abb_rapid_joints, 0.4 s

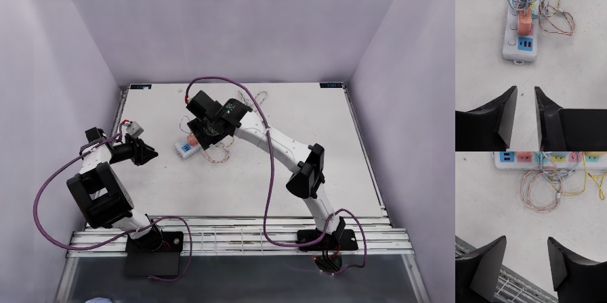R joints 56 124 134 -68 12 15, 300 96 224, 46 31 -83, 60 -80 4, 54. L joints 31 87 55 -43 65 64, 309 324 136, 55 -73 -41, -74 -65 16, 24. Camera -182 25 946, 51 2 -86, -1 -100 -2
T_ROB_R: MoveAbsJ [56.0,124.4,134.2,-68.3,11.7,15.2], vmax, fine, tool0;
T_ROB_R: g_MoveTo 54.3;
T_ROB_L: MoveAbsJ [30.9,87.5,54.7,-43.1,65.1,64.3], vmax, fine, tool0;
T_ROB_L: g_MoveTo 24.0;

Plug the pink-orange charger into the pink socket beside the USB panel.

T_ROB_R: MoveAbsJ [56.1,124.1,135.2,-68.7,10.2,15.2], vmax, fine, tool0;
T_ROB_R: g_MoveTo 55.2;
T_ROB_L: MoveAbsJ [31.4,85.6,56.8,-42.4,68.8,65.9], vmax, fine, tool0;
T_ROB_L: g_MoveTo 25.0;
